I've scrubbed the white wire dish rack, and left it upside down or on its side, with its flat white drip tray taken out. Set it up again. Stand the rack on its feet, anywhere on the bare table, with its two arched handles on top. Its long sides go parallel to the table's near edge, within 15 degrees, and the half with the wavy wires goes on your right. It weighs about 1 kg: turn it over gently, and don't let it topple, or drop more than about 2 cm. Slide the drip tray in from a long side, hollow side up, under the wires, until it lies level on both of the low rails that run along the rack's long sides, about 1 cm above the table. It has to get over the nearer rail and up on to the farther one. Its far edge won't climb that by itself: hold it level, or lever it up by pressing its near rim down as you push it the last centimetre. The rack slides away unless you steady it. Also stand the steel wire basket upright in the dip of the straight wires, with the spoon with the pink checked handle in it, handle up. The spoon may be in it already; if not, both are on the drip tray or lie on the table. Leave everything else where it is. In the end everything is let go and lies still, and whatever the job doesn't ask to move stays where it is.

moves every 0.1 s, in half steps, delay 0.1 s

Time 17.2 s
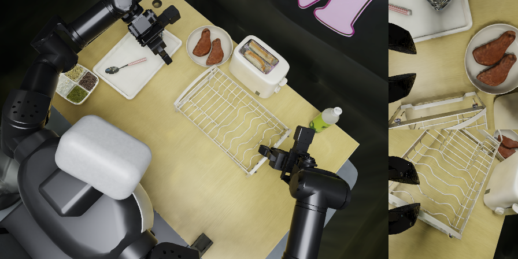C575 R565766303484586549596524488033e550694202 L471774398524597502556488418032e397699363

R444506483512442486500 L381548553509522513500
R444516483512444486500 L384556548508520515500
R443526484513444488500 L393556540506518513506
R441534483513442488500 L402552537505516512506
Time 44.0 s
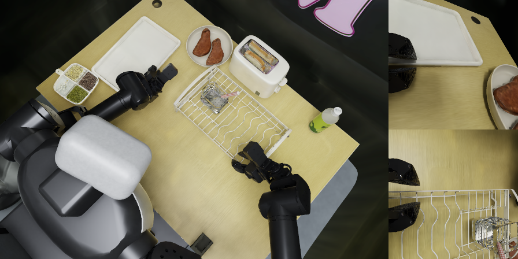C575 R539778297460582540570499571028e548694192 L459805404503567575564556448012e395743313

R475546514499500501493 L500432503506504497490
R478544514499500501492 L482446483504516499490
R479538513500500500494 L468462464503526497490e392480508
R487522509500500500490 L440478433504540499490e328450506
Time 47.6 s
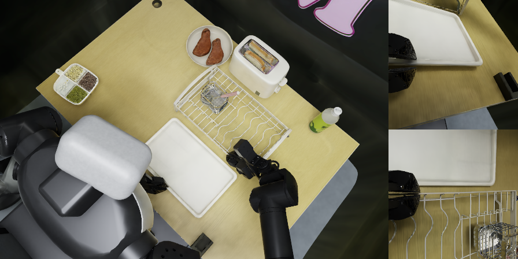C575 R533789301459582540570500571003e547700198 L473802271574567491442556441011e347725288

L506492500
L503496500
hold
hold
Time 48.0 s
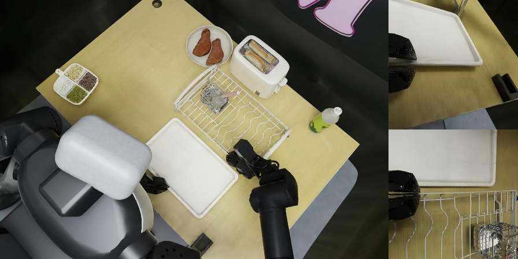C575 R533789301459582540570500571003e547700198 L473801271574566490442556441011e347725288

hold
L512500508504500499490
L525500515509500495490
L533500524506500497490
L532502530
L544500546
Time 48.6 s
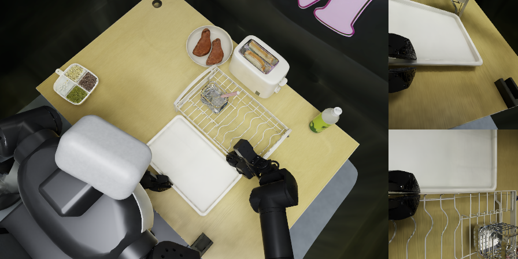C575 R533789301459582540570500571003e547700198 L477801273575565492443559443011e349727288

L554502557
L566500570
L574500579
L576500585
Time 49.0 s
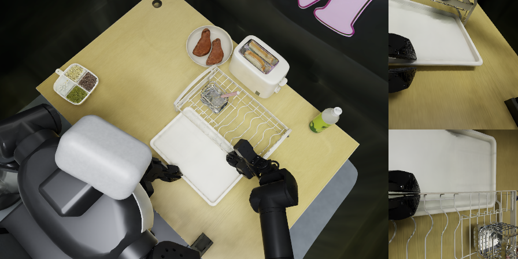C575 R533789301459582540570500571003e547700198 L489802284575566492442558443011e358734292

L578500583
L572500577
L567500574
L559504565504500496490
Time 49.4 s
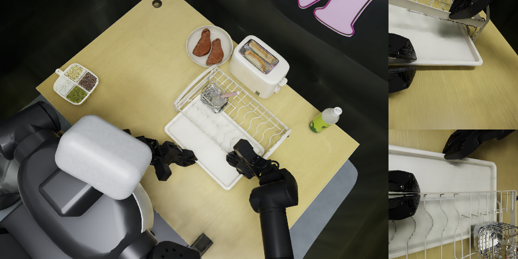C575 R533789301459582540570500571003e547700198 L503802299575565492443559443011e370740298

L555508561506498495490
L543510548504498496490
L535506539504500496490
L517506522
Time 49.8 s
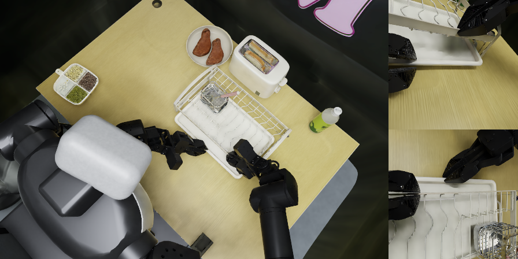C575 R533789301459582540570500571003e547700198 L514803309578563494445563445011e379742303

L505506512
L497506503
L497506503
L497506503
L497506503
L496504501
L496504501
L497504503
L497504503
L497504503
L497504503
L497504503
L499504501
L497504500
L497504500
L499504501
L499504501
L505502509504496496490
L513502518509494492490
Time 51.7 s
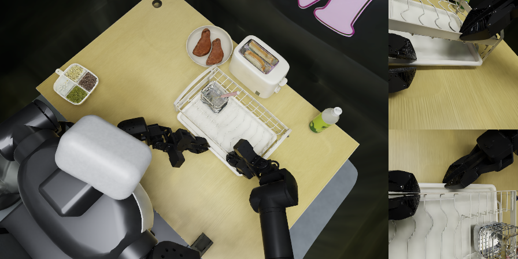C575 R533789301459582540570500571003e547700198 L516803312579562496446564446011e381743304

L515502514512498489490
L500500500500500500490
L500500500500500500490
L496498496504500496490
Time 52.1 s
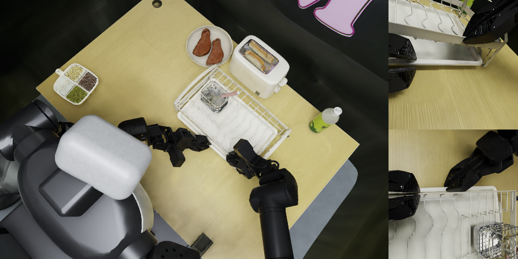C575 R533789301460582540570500571003e547700198 L516803314580560499449567446011e381743304

L496500490
L498500489
L499500490
L499500490
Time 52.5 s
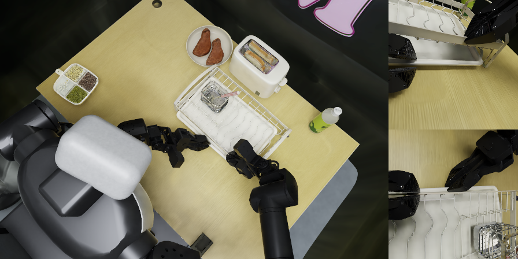C575 R533789301460582540570500571003e547700198 L516803315581559500450569447011e381743304

L504500486500502497514
L510502481500502497505
L511502482502502496500
L509500484505502493500
L508498488506502492500
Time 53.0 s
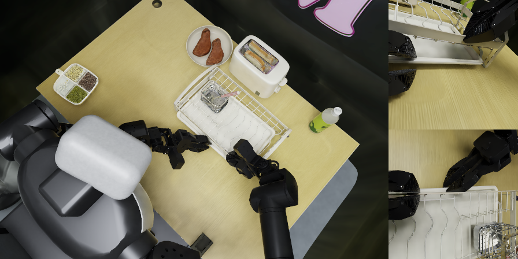C575 R533789301460582540570500571003e547700198 L517804314582557502452571449017e381743303

L506496489505504493500
L506496489505504493500e499498511
L506496492506502492500
L506496492504502496500
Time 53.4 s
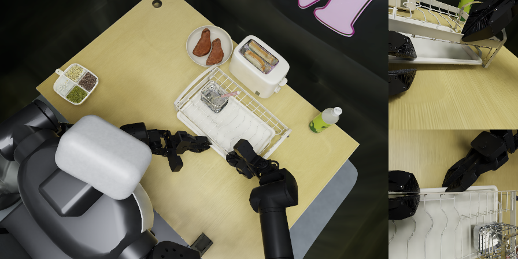C575 R533789301460582540570500571003e547700198 L518804314585553504455575452016e381743304

L505494490
L505494490
L505494490
L505494490
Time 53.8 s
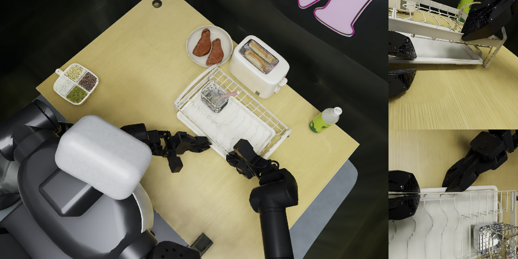C575 R533789301460582540570500571003e547700198 L518804314585553505455576453016e381743304

L503494492
L503496495
L503496497
L503496500
